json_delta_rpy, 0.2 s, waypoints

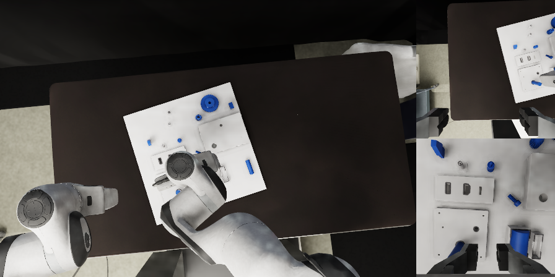R 414 80 92, -7 -2 -100, 28 -96 0, 21. L 380 350 292, 2 2 -100, -3 -100 -2, 78. Camera 402 23 1285, 10 -1 -99, -10 -99 0

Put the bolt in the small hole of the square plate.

{"right": {"position": {"x": 31.5, "y": -11.1, "z": 0.1}, "rotation": {"roll": 0.7, "pitch": -1.4, "yaw": 18.5}, "grip": 0.26}, "left": {"position": {"x": -0.1, "y": -0.1, "z": -0.1}}}
